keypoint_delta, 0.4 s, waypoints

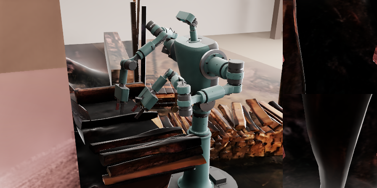R -130 756 1795, -12 98 -16, 33 -12 -94, 86. L -32 699 1617, -63 77 -13, -22 -1 98, 86. Camera 823, 0 34 94, 100 0 0

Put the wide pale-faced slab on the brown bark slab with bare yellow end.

R493451570500500499500498499 L493504517499499494500500503
